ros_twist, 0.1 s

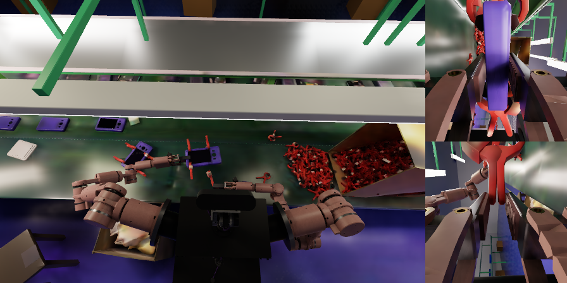R 191 22 167, 3 100 -7, 5 -7 -100, 18. L 348 186 164, 18 -98 0, 1 0 100, 22. Camera -129 31 1253, 48 1 -88, 3 -100 0

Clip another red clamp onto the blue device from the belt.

right_twist: {linear: {x: 0.088, y: 0.015, z: 0.015}, angular: {x: 0.18, y: -0.05, z: -0.35}}
right_gripper: {position: 0.000}
left_twist: {linear: {x: 0.000, y: 0.000, z: 0.000}, angular: {x: 0.00, y: 0.00, z: 0.00}}
left_gripper: {position: 0.000}
